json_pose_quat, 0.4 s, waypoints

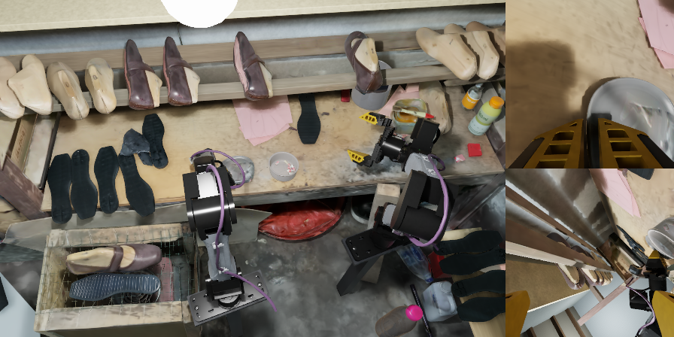R 264 -257 175, 80 57 -20, -50 45 -74, 92. L 373 134 20, 69 -36 -63, -9 -91 41, 7. Camera -264 261 1104, 49 -18 -86, -35 -94 0
{"right": {"position": [0.264, -0.257, 0.175], "rotation": [0.630, -0.518, 0.574, -0.072], "gripper": 0.092}, "left": {"position": [0.373, 0.134, 0.020], "rotation": [0.212, 0.903, 0.036, 0.372], "gripper": 0.007}}

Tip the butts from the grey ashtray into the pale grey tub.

{"right": {"rotation": [0.630, -0.519, 0.573, -0.073], "gripper": 0.093}, "left": {"position": [0.371, 0.135, 0.018], "rotation": [0.212, 0.905, 0.040, 0.366], "gripper": 0.026}}
